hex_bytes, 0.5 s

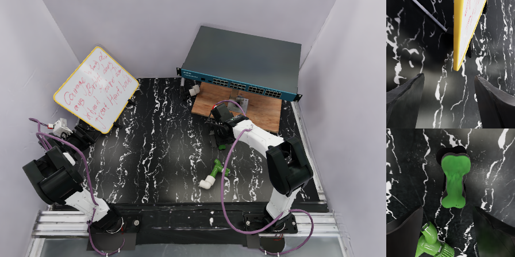R 130 899 454, -9 93 35, 97 1 24, 64. L -449 889 484, 19 36 91, 77 -63 9, 63. Camera 953, 0 86 50, 100 -1 0

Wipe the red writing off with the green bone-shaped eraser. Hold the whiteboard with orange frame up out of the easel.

8038027F98097FA8074CD8097FD8078008008054C3
